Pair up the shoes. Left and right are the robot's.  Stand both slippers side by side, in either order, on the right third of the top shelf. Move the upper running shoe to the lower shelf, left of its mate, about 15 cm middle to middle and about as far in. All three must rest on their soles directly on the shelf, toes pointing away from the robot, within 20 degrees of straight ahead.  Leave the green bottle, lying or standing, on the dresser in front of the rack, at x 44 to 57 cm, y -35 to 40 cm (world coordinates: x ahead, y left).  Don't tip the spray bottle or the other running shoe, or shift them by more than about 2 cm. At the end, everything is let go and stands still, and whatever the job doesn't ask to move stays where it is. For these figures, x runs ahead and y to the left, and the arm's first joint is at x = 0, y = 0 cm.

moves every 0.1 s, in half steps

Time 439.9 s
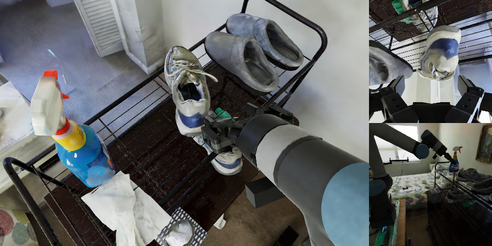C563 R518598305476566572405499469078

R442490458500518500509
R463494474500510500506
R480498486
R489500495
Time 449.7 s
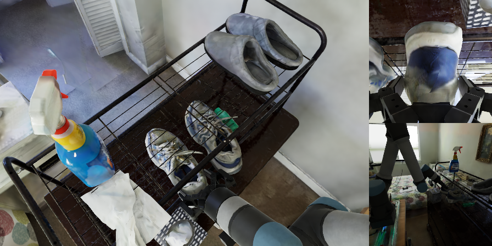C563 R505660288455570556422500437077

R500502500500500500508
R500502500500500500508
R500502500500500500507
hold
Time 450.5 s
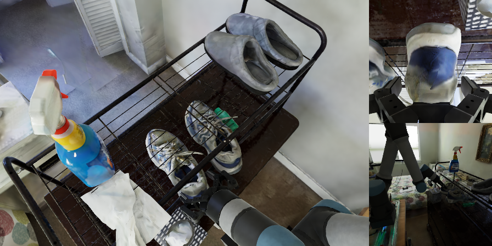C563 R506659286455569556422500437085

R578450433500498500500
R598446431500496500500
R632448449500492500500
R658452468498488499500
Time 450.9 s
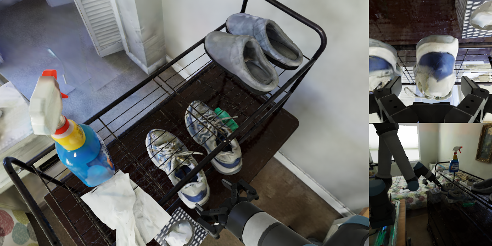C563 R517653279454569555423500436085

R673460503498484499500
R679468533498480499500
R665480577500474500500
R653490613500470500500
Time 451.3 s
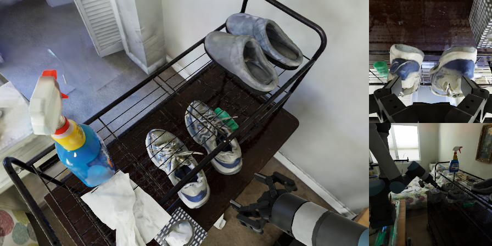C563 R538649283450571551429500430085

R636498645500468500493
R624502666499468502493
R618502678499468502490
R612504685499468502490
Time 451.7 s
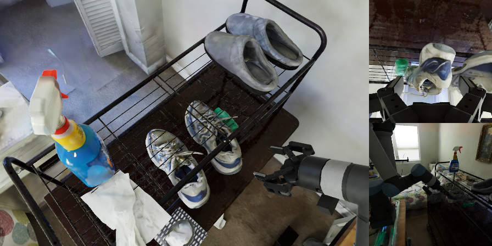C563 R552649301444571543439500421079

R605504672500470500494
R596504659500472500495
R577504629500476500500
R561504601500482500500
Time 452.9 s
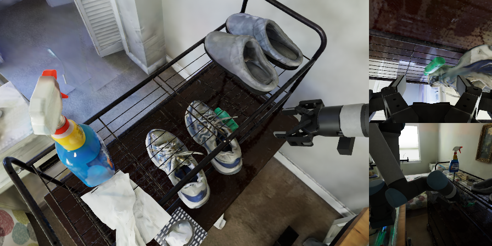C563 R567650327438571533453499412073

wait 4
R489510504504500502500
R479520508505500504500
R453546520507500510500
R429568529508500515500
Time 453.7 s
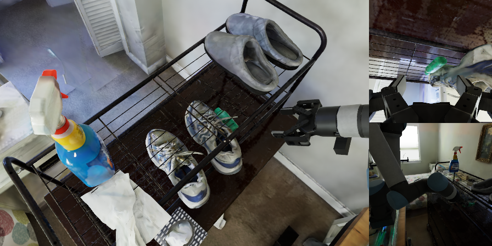C563 R566652329437569535452500412073

R407590538511502523500
R390606546514502526500
R393600545513502524500
R400588539510502520500
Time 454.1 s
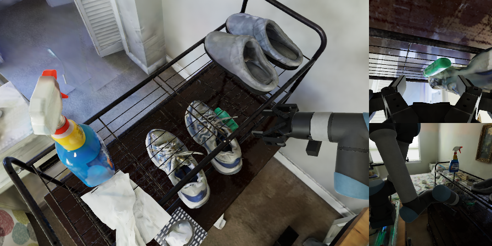C563 R554663334431561539451500413073

R411570534507500514500
R422556530505500509500
R428544531504500506500
R433538530
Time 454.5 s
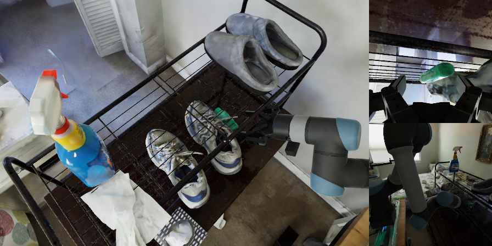C563 R545671339428557540451500413073

R438532529
R443528528
R457520522500500500460
R473514516500500500460
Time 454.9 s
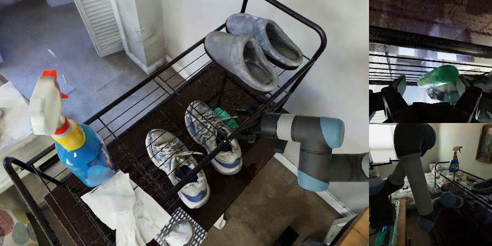C563 R539674342428556541451500413073

R484508510500500500460
R492506507
R497504507500500500460
R499504506500500500460
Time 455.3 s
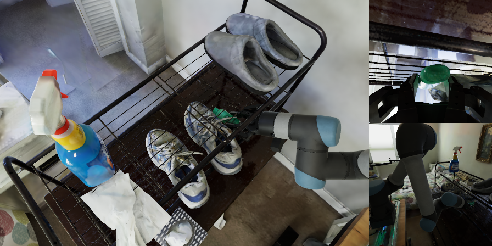C563 R538674343428556541451500413038

R500504504498500499462
R500504504498500499463
R512492497498500499463
R522480490
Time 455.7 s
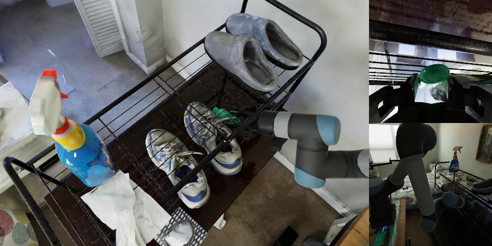C563 R538674344428556541451500413037

R534466483
R540458477500500500464
R531462481500500500464
R522472486500500500465
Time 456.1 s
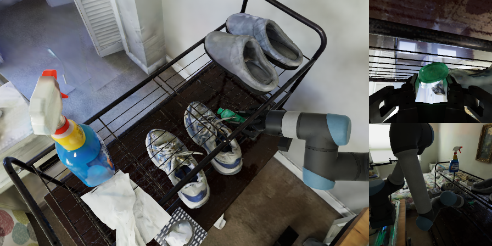C563 R542670342428556541451500413035

R513482491
R507490494
R504494497
R501494498
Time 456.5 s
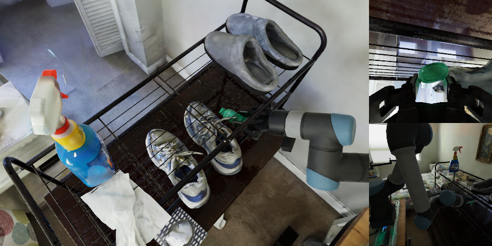C563 R543669341428556541451500413035

R501496498
hold
hold
hold
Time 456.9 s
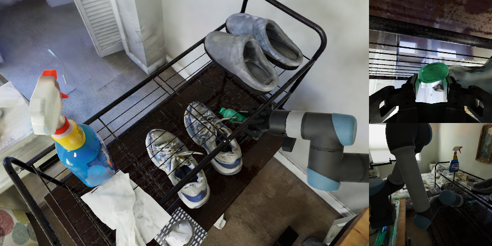C563 R543668341428556541451500413035

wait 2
R506500496500510500490
R515500492500522500490
R535498481498546499490
R553500472498568499490
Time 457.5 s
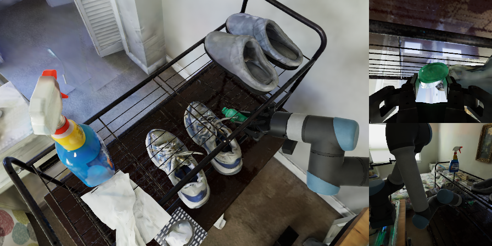C563 R545668340432556547444500417035

R569500461497588501490
R580498456497602501490
R586496452497612501490
R591494447497616501490
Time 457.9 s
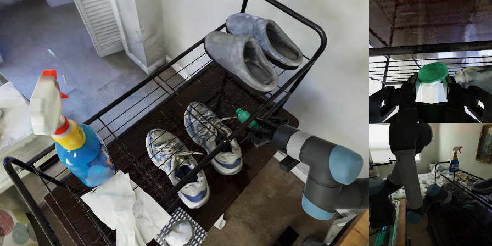C563 R554668336456558569416500446035

R593494446499618502490
R595494443499618502490
R591508447500612500490
R585520451500606500490
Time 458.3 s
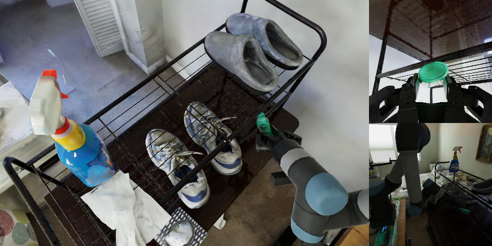C563 R565668330493559581400499491035

R567556465500588500490
R552592478500570500490
R536636493500552500490
R524670505501540498490
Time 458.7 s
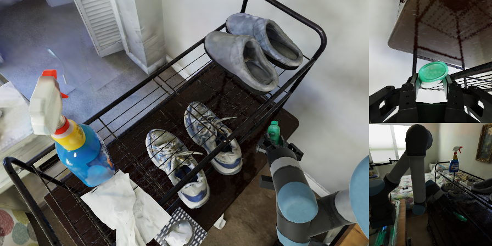C563 R573677327518559579403499523034

R517680510501530498490
R510678511501522498490
R507652510500516500490
R503628508500512500490
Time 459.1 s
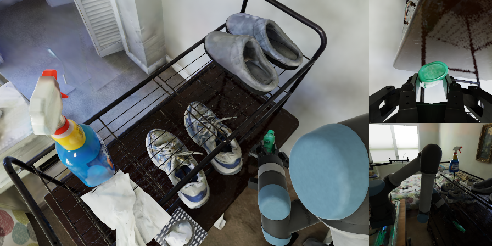C563 R574697329527559576406500533034

R500600504500508500490
R498582504
R497558501
R497538501
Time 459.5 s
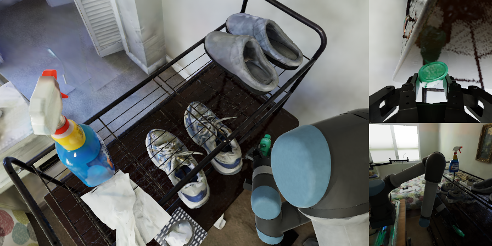C563 R575707329529559576407500536034

R498524499
R498514499
R498508499
R498506499
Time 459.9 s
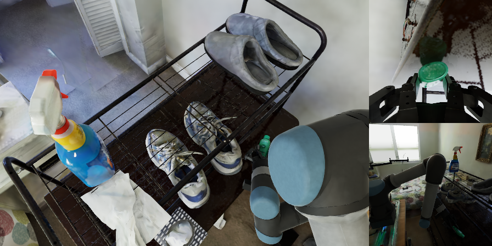C563 R574709329529559576407500536034

R498506499
R498504499
hold
hold
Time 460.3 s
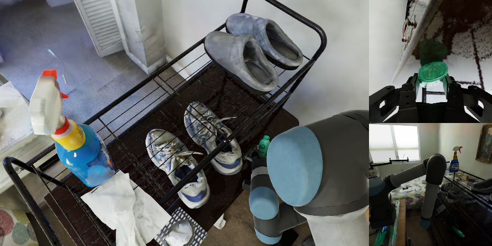C563 R574709329529558576407500536034

R499502497500500500526
R501502498498500499526
R501502498498500499526
R501502498498500499526
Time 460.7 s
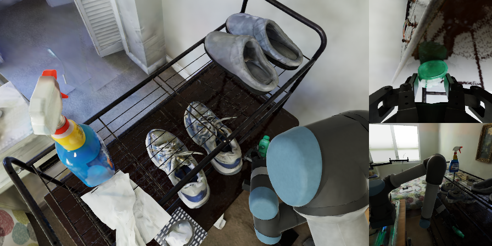C563 R574710329529558576407500536046

R498494490500500500526
R493484481500500500512
R488464464500500500514
R484442449502500501514
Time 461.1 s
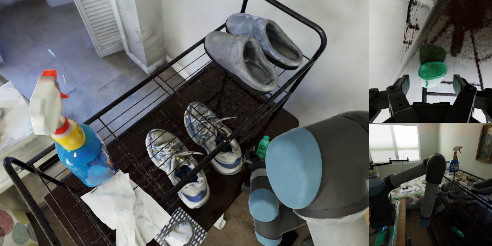C563 R574709327529559575407500536064

R485424438502500501518
R487410432502500501517
R490416440502500501513
R494426451502500501511
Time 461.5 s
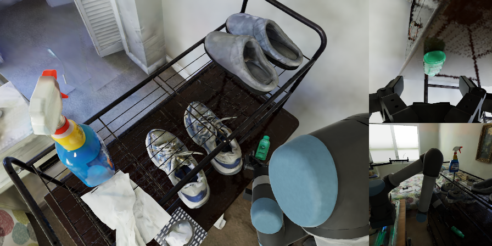C563 R572700319529559575407500536081

R497446468502500501506
R499462479
R501476489
R500484496
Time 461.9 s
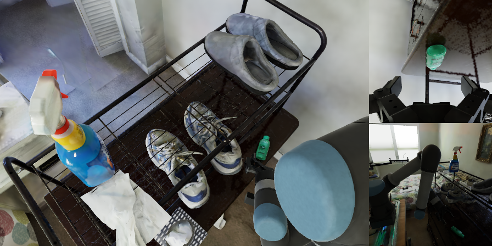C563 R571696316529559575407500536085

R500488500
R500490500
R501492503
R502494501
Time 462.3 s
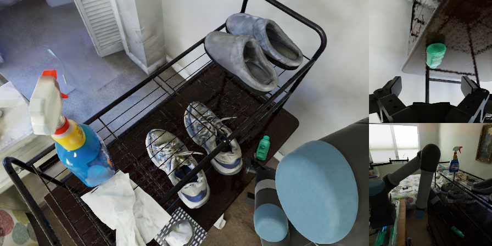C563 R571695316529559576407500536085

hold
hold
hold
hold
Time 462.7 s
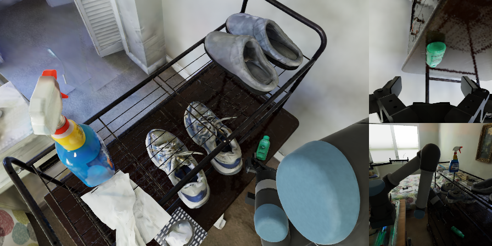C563 R571694316529559576407499536085

hold
hold
hold
hold
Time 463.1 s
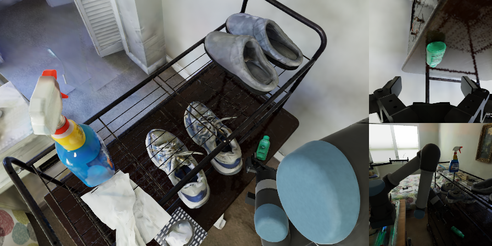C563 R572694316529558576407499536085

hold
hold
hold
hold
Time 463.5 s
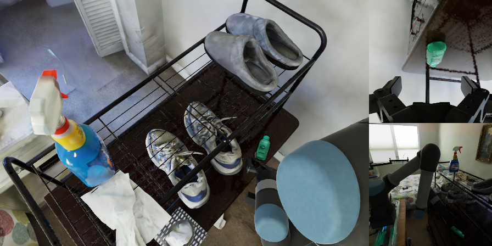C563 R572694316529558576407499536085

hold
hold
hold
hold
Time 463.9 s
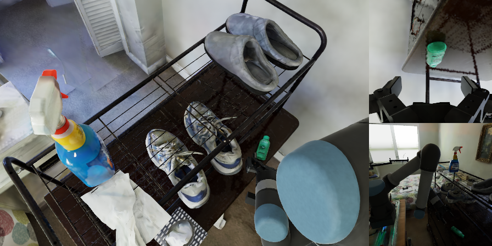C563 R572694316529558576407499536085

done
